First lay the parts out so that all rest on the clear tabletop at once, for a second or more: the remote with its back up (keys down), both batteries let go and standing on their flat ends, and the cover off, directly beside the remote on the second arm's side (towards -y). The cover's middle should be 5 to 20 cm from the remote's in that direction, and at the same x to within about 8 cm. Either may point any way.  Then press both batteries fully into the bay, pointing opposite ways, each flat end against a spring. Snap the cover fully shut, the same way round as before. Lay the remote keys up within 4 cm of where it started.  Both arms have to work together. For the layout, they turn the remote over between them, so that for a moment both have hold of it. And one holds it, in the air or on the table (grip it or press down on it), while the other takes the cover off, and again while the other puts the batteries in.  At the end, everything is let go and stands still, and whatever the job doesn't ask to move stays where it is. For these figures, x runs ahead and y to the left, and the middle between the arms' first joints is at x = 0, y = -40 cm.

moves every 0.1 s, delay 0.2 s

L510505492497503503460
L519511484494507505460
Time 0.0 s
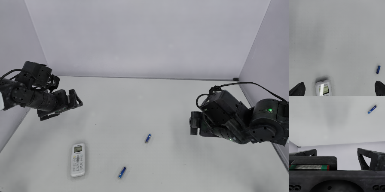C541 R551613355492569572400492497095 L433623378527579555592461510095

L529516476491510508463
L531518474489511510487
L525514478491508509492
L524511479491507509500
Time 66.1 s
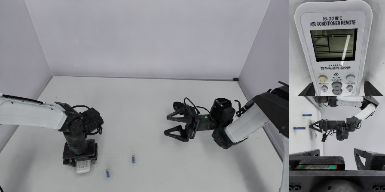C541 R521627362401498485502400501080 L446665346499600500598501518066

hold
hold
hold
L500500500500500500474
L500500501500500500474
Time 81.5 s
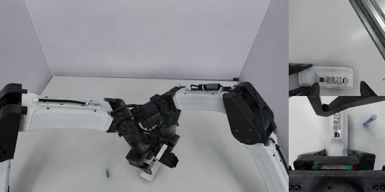C541 R516662355478590463413499550050 L510646332542590490451514414055

R504503496498500498490 L498507498497499501500
R504503497498500498490 L497509497497499501500
R504503497 L496511497497499501500
R504503497 L495512497497499501500
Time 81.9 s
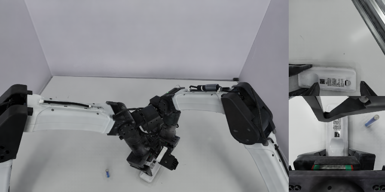C541 R517663354478590461414500550050 L511649333543590490451514414055

R503502498 L496508497497499501500
R502502499 L497505497497499501500
R502502500 L497502498497499501500
R502502500 L496501497497499501500
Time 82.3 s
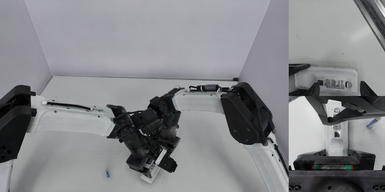C541 R517663353478589460414502550050 L510652333543590490450514414055

R502502500 L496501497496499502500
R502502500 L495502497496499502500
R502502500 L495501497496499502500
R502502501 L496501497496499502500
R502501501 L496500496497499502500
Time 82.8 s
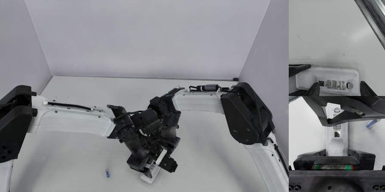C541 R517663353478589459414502550050 L511652333543590490450514414055

R502501501 L498500496497499501500
R502501501 L500499497
R502501501 L501498498
R502501501 L501498499
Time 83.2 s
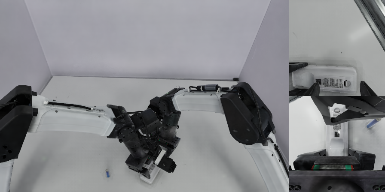C541 R517663353478589459414502550050 L509653332541590489450512414055

R502501501 L501498500
R502501501 L502498500
R502501501 L502498501
L501498501
